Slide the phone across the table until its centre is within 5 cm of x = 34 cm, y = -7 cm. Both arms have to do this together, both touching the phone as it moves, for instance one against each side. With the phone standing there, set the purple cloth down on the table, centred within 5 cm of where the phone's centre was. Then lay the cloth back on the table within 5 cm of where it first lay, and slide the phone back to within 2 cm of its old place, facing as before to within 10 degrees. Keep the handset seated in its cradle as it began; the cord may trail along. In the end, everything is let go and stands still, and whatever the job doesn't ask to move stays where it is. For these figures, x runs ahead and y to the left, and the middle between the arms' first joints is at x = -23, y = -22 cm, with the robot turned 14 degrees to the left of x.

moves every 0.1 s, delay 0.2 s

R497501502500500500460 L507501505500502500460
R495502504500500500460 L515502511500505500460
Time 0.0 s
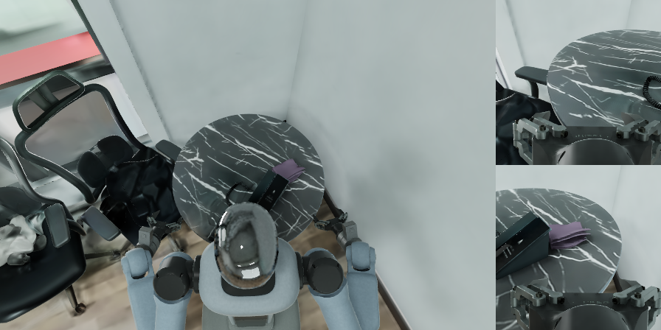C562 R582804356477560576596499529104e584754209 L415801353518558580597503476103e435769208

R489503509500501500460 L529503522499509500460e461502513
R486504513499501500460e516503510 L539505529499512501460e449505523
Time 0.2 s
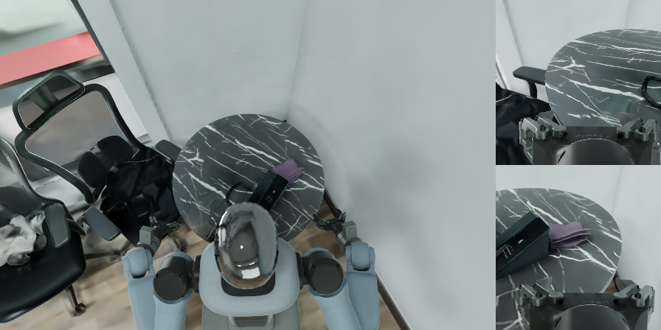C562 R581805357477560576596500529074e584755209 L418802355520558579596503473075e431770210

R481505516500500501460e520504513 L551506534499516501460
R479507516499500500460 L555508539499517500460
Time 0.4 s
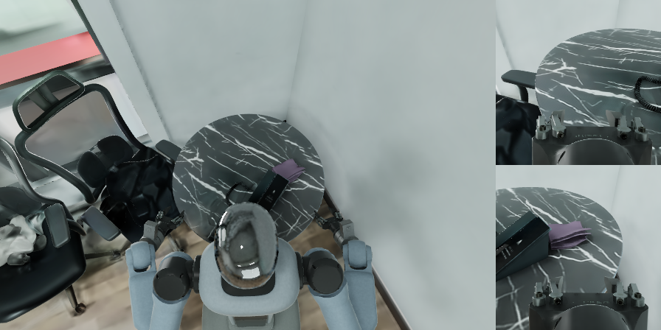C562 R579806359478561576596500528049e586756211 L426803360527559576594503465050e422771215

R478509516499501500467 L556507541499518500465
R478507518500500500481 L555509541499518501478e419488572
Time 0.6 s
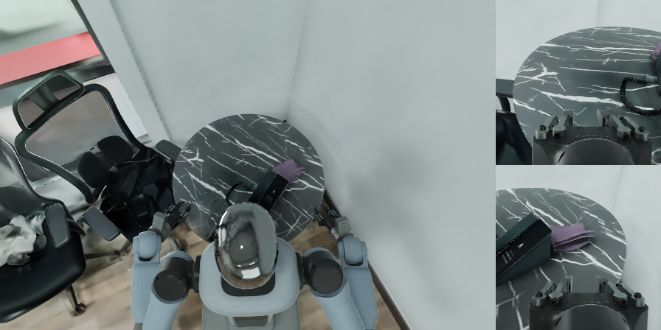C562 R575808362479562576596500527020e589759214 L438804368536560571588503453022e410774224

R479509517500500501500e516511519 L553513538499518502493
R480510517500501501500e518509521 L555512538499517501500
